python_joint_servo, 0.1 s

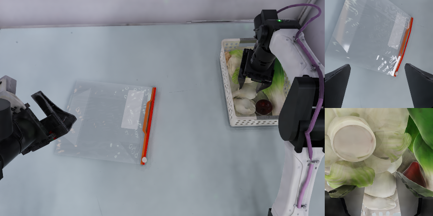R joints -2 132 113 -64 2 16, 445 -318 50, 13 -4 -99, -31 -95 -1, 45. L joints -16 52 49 -36 -3 -38, 265 215 202, 76 -17 -62, 19 -86 47, 84. Camera -8 -25 809, 45 -2 -89, -4 -100 0
right.servo_j([-0.037, 2.308, 1.970, -1.114, 0.031, 0.278])
right.gripper.move(0.045)
left.servo_j([-0.280, 0.916, 0.856, -0.620, -0.051, -0.670])
left.gripper.move(0.084)

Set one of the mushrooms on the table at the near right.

right.servo_j([-0.030, 2.226, 2.075, -1.219, 0.062, 0.296])
right.gripper.move(0.040)
